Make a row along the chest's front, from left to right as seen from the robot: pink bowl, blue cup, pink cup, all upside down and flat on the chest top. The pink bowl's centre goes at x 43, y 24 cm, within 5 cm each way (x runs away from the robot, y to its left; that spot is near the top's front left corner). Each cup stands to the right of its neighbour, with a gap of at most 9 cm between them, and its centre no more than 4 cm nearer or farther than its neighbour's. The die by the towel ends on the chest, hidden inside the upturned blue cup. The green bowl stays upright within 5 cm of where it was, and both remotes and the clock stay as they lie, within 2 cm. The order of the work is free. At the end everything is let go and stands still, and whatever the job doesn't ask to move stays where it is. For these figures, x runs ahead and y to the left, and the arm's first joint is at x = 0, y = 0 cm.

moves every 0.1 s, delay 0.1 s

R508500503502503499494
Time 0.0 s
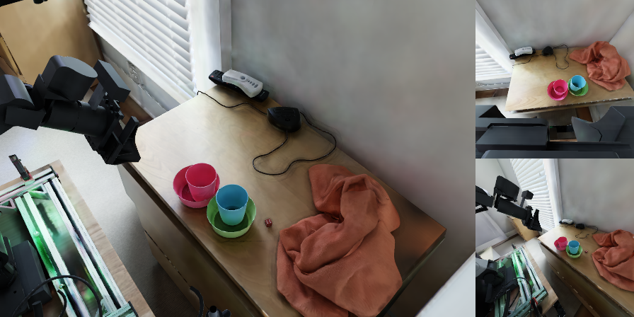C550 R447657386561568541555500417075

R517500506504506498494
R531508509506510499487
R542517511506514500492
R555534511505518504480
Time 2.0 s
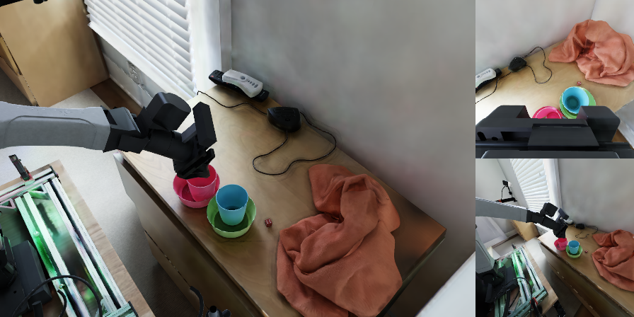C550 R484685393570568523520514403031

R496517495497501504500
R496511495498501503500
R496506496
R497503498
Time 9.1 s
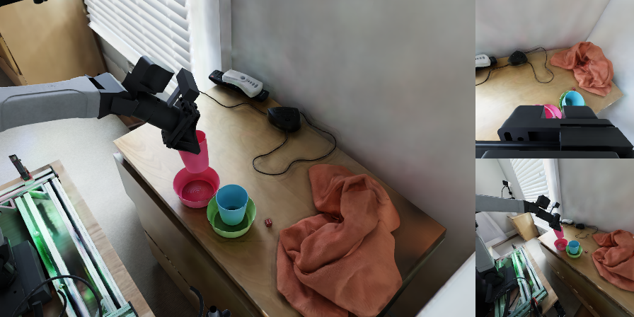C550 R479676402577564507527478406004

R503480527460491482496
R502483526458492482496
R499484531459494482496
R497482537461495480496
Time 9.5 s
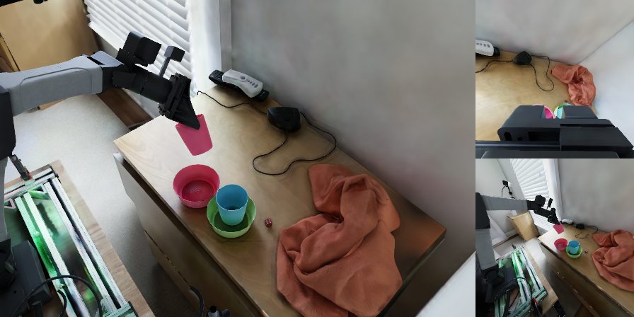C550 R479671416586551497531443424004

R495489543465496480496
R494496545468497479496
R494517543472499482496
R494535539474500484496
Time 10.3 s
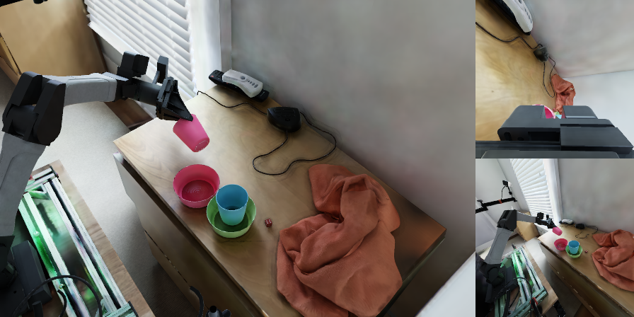C550 R472693440596523483519404478004

R501517506499501495496
R502510505502501496496
R502508504501501497496
R501508504
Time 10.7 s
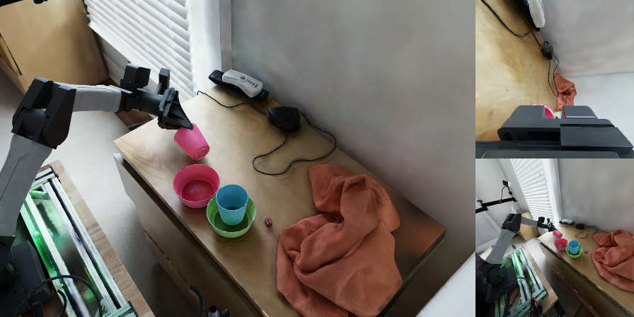C550 R472699440596520482517403482004

R501506504
R501503504
R502500505
R502500505
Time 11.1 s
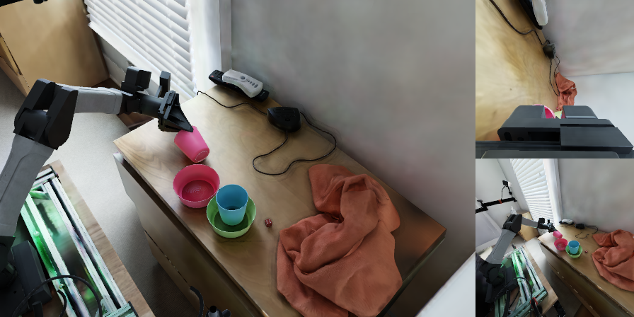C550 R471701440596520481516403483004

R501500504
R501501503
hold
hold
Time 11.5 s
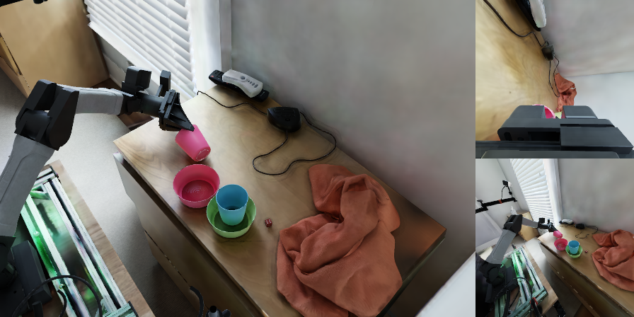C550 R472701441596519481515403482004

R499500500500499500540
R499500500500499500540
R499500499500500500534
R499501498500500501513
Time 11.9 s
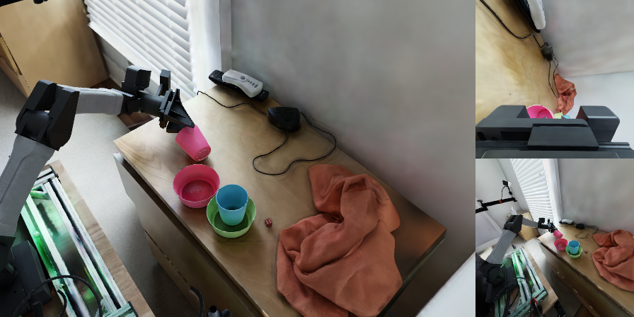C550 R472701442597518482514403481032

R499502498
R500502498
R499502498
R499502498
R499502498
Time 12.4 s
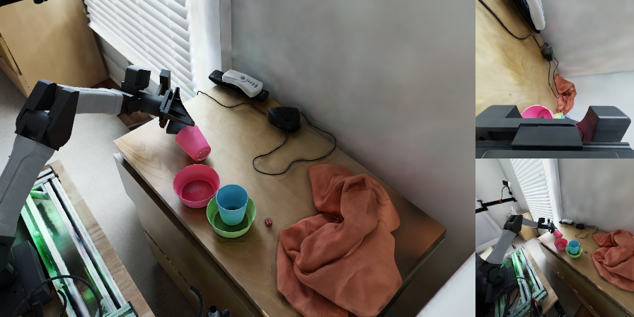C550 R472701442597518482514403481045

R500501498
R500501498
hold
hold
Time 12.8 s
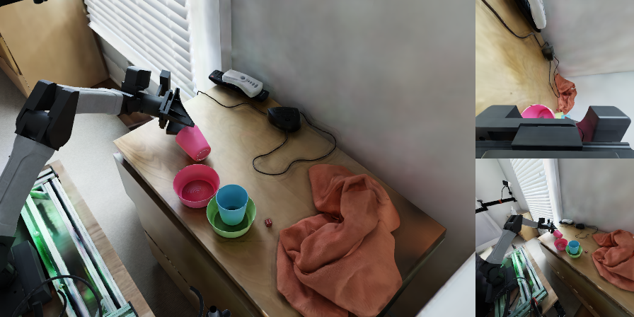C550 R472702441597518481515403481045

hold
hold
hold
hold
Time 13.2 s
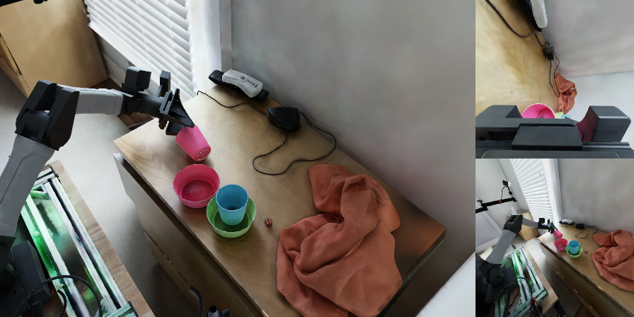C550 R472702441596519481515403482045

R501498501
R501498501
R498499500498500501500
R494500499495501502500
R490497505495501502500
R486492513496501501500
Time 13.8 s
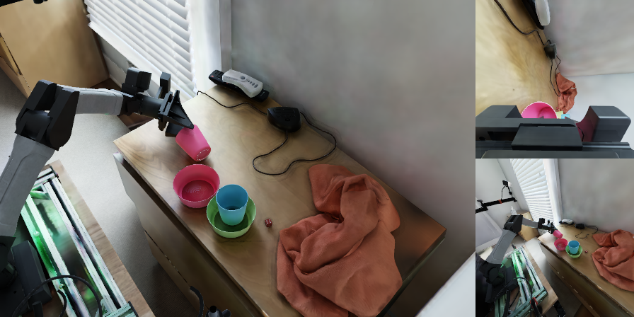C550 R471703440596519481516403484045

R483483523498500500500
R480483526498499500500
R480485520495498503500
R482487513492497506500
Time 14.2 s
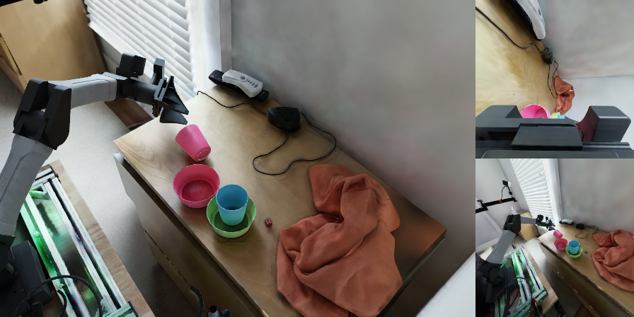C550 R467694448596521483518403483045

R489485501490496513500
R495482493490494519500
R501484478492494529493
R505482464494494536493
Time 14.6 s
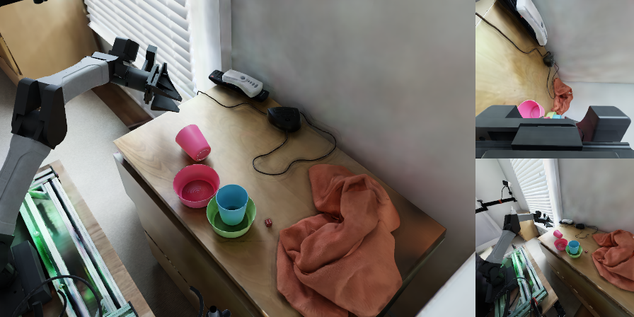C550 R463688451594530486529405491042

R508476446499498543494
R508467434505502545500
R502468434512505544495
R494477439515505543500
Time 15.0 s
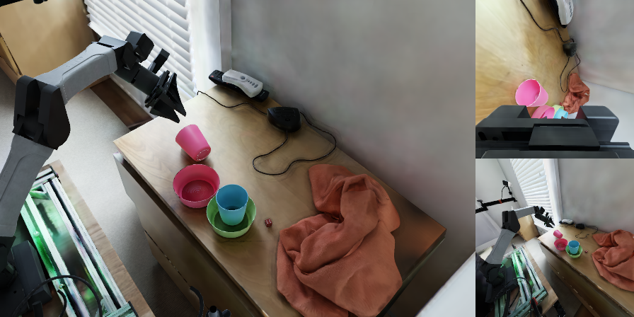C550 R467685434575564484564424494032

R489501449515505540500
R487524456513505538500
R487547462509505534500
R489557466508506530500
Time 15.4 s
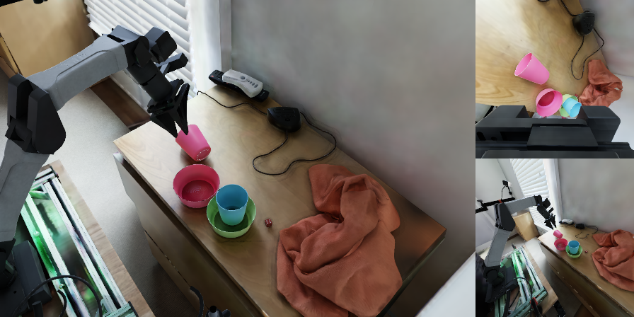C550 R468683415546588489585453478032

R490549475507505522500
R496536487509504513500
R502517502510501504500
R506506511510500499500
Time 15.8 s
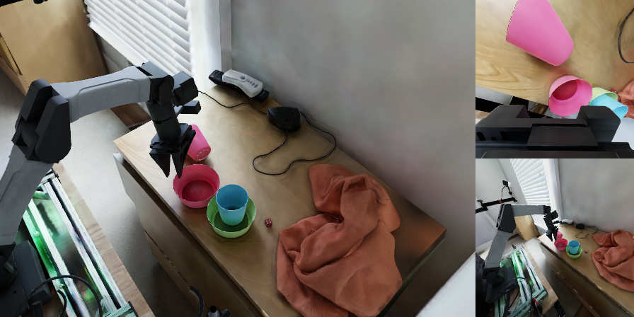C550 R462701400517597482593478470032

R509496516510498496500
R511492515509498495500
R510491513508498495500
R509491512507498495500
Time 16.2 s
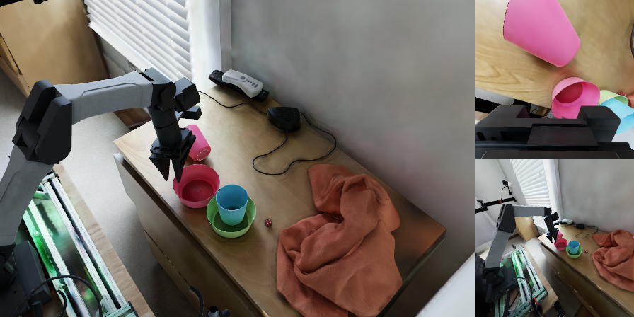C550 R461704400515598484593481469032

R509490511507498495500
R510490511507498495500
R509491510506499495500
R506494507504499497500
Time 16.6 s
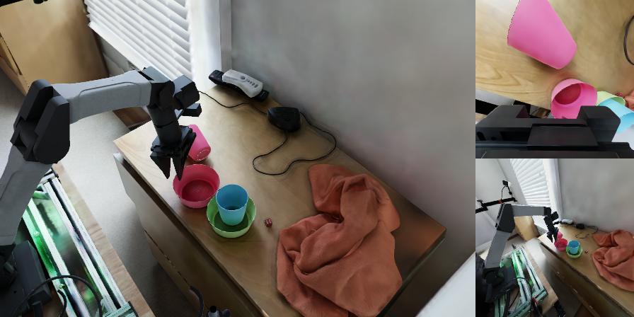C550 R462703402517598488593480469032

R504498504
hold
hold
hold
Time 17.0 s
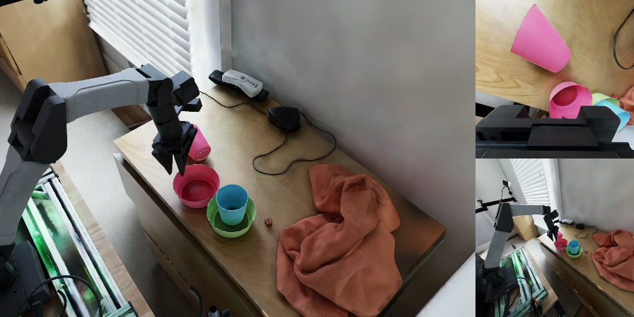C550 R463701403520598491593479469032

R504505504501500498500
R507509508503500496500
R506519507503500497500
R502529502
R495533496499500501500
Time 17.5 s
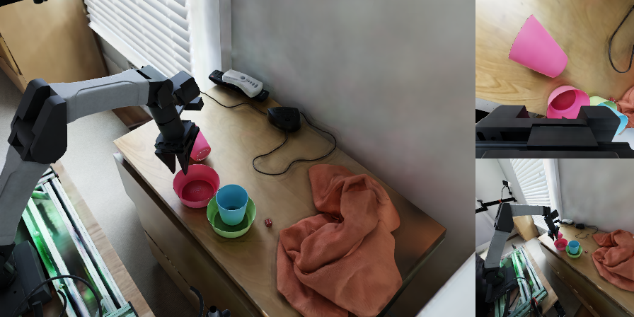C550 R465704405523597494592477469032

R493532494498500502500
R495524496498500502500
R497518498
R498513499
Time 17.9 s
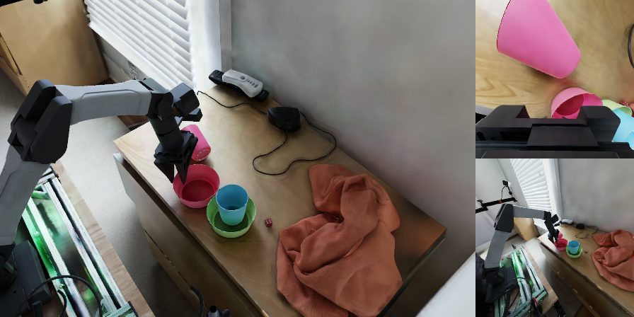C550 R464710403521597493592477469032

R496513497
R495512496497500503500
R495512496497500503500
R495512496497500503500
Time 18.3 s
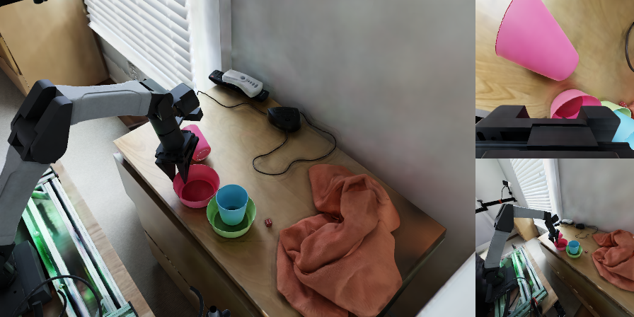C550 R464711404523597494592477469032

R495511496497500503500
R495511496497500503500
R495511496497500503500
R494511495497500503468
R494509495497500503468
R493503494497501503481
R493498495497501503500
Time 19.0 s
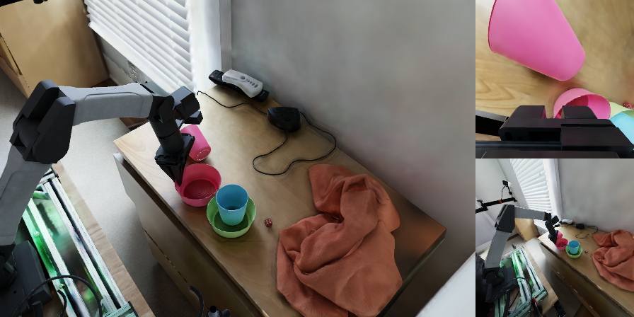C550 R464713403521598493592478469003

R491491496497501503500
R490484498497501503500
R489477501498501502497
R491471504
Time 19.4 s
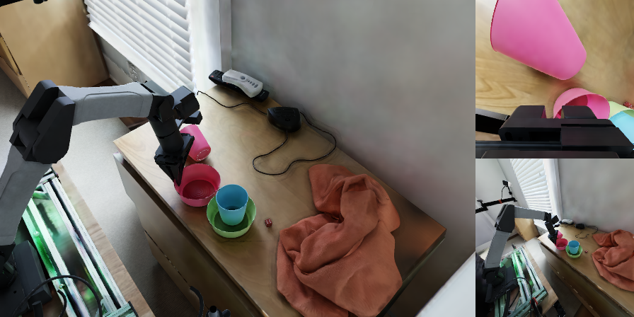C550 R463712403520598492593479470003

R494471506500501499497
R498472507502502498497
R499478504502502498497
R499480502501502498497
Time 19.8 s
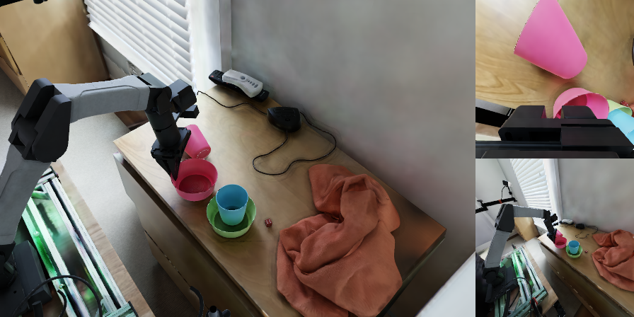C550 R461709404519598491594479471003

R500481502502502498497
R501481503502502498497
R501481503502502498497
R501481503502502497497
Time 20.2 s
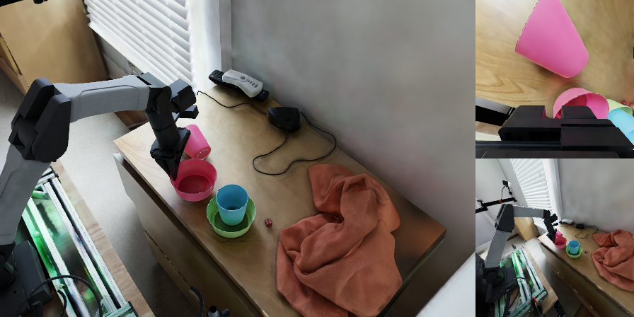C550 R461708404518598490594480471003

R501483503502502498497
R500487501
R500488501
R501491501
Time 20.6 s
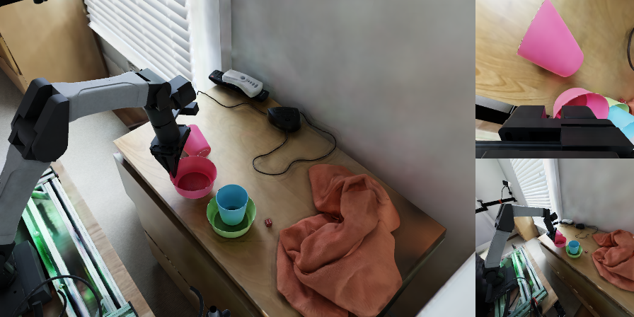C550 R461706405518598491593480470003

R501493501
R501496501
hold
hold
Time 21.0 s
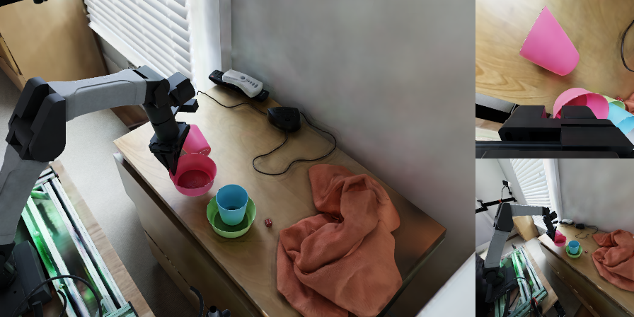C550 R461704405519598492593479469003

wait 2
R497499504500496500497
R494497507501491500497
R482492515501483500497
R473489520501476500497
R459491525501469501497
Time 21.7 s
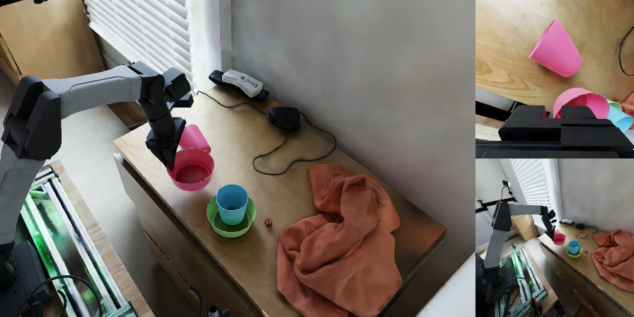C550 R458701407521598494595479476003

R452495530501464501497
R448501533502461500497
R448505535502460500497
R450512535503461499497
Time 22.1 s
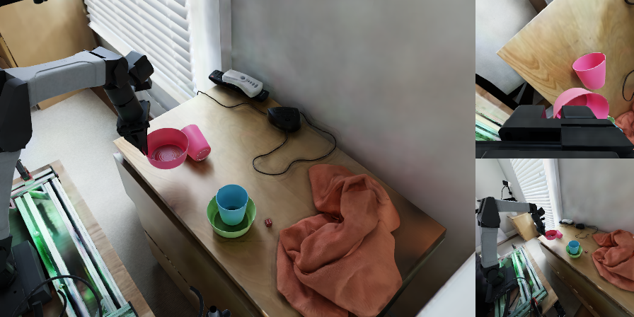C550 R444696415520598500598480505003

R451517535504463499497
R457527528503467499497
R462533523502472499497
R474536515501479499497
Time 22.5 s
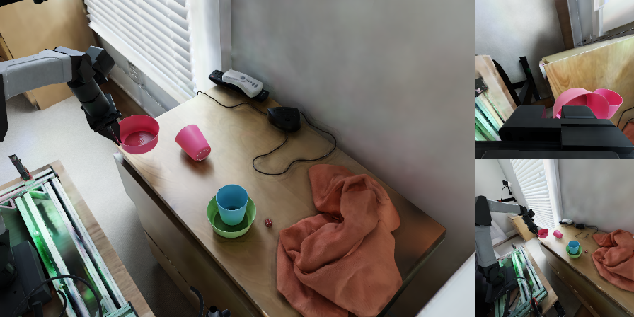C550 R423699426517598510588480543003

R483537509501485500497
R493532505501491500497
R499530502500494500497
R502525501500496499497
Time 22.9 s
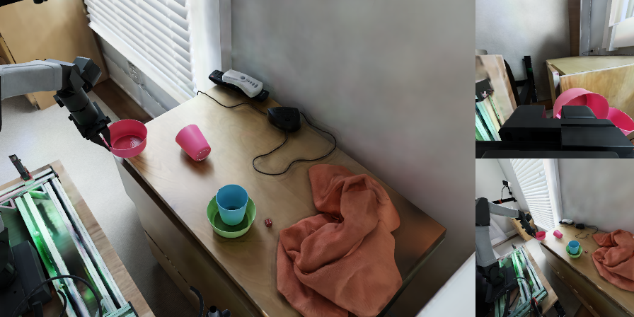C550 R416706428515598511581481555003

R502523500499497500497
R501522499498497500497
R501520498498497500497
R501520498498497500497
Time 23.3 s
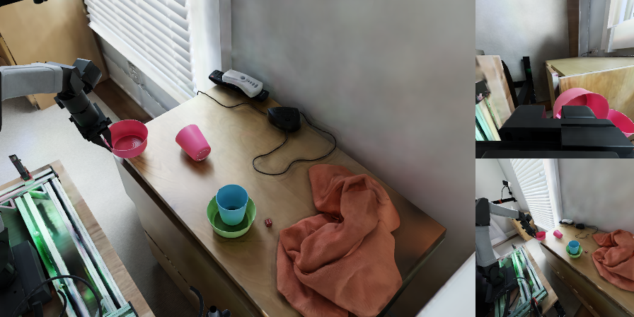C550 R417707428515598513581480555003

R501520497497497500497
R500520497497497500497
R500518496497498501497
R500516497497499501497
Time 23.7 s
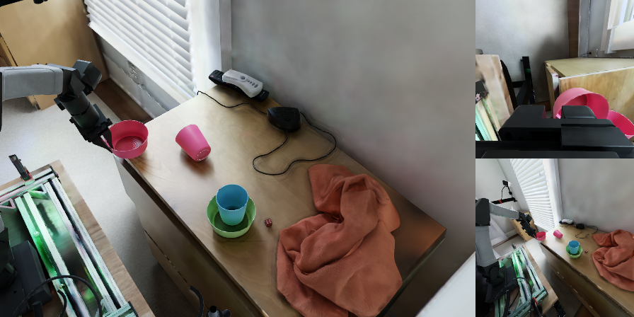C550 R417709428516598513580480556003

R500511498
R501505499499500500533
R501501500500500500533
R500501499500500500528
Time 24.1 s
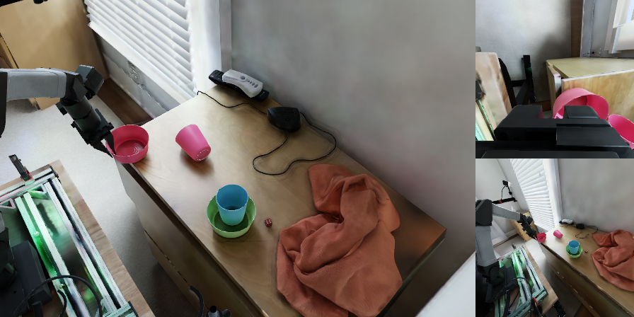C550 R417712428515598512579481558008

R500500498499501500507
R500500498
hold
hold
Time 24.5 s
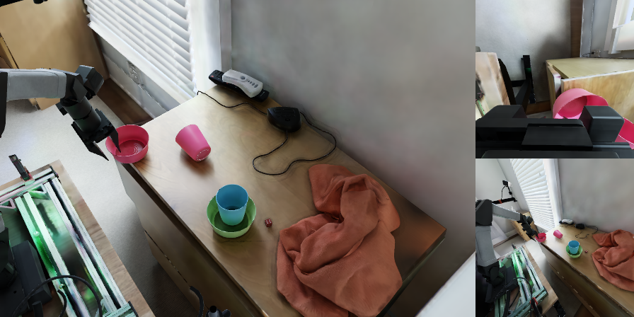C550 R417712428515598512579481558036

hold
hold
hold
hold
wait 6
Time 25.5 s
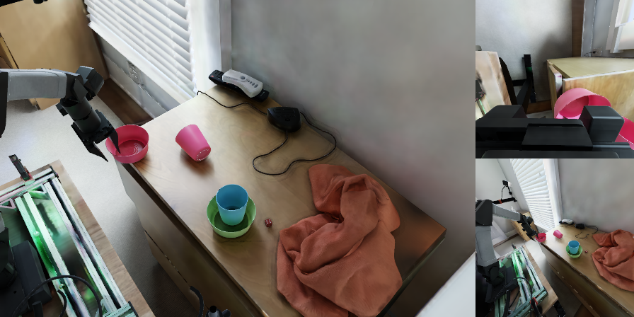C550 R417712427515598511579482558036

hold
hold
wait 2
R507497511507501493506
R514493523515502486506
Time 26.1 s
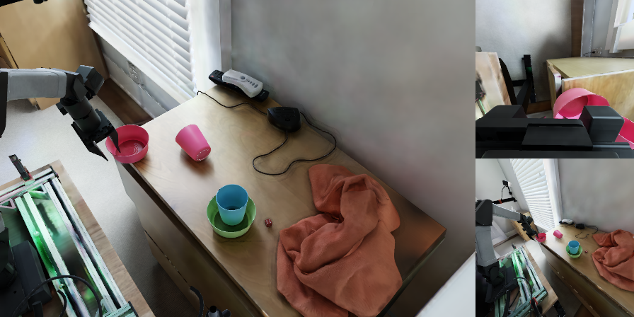C550 R417712428515598511580482557037

R514491526521503478518
R510488525525502472514
R506481520528502469519
R507470523533502466508
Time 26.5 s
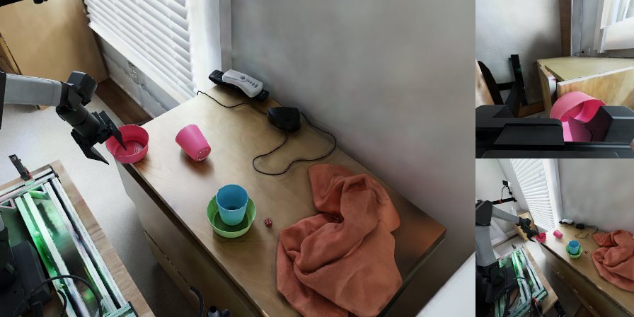C550 R417716430529594520576465555060

R511464523537503465511
R514462521539504465500
R513463517538504466505
R512463513536503467500
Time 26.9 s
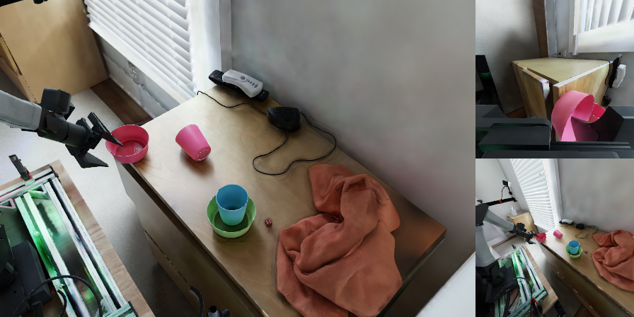C550 R416715431551578537562437547072

R510466510531502470500
R508475504526502472500
R508486498518502476500
R508492494513502480500
